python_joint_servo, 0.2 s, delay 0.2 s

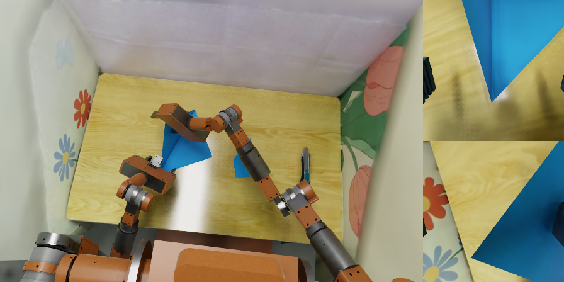R joints 144 -114 -121 -53 34 72 62, 483 227 127, 23 64 -74, -26 -69 -68, 87. L joints -76 -103 131 -142 27 106 2, 342 227 70, 47 -17 -87, -35 -94 -1, 88. Camera 72 36 1247, 31 2 -95, 11 -99 2
right.servo_j([2.516, -1.986, -2.114, -0.927, 0.586, 1.253, 1.077])
right.gripper.move(0.087)
left.servo_j([-1.327, -1.803, 2.291, -2.481, 0.478, 1.856, 0.033])
left.gripper.move(0.088)

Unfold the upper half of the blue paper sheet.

right.servo_j([2.536, -2.009, -2.153, -0.822, 0.620, 1.148, 1.063])
right.gripper.move(0.088)
left.servo_j([-1.315, -1.804, 2.290, -2.482, 0.478, 1.848, 0.031])
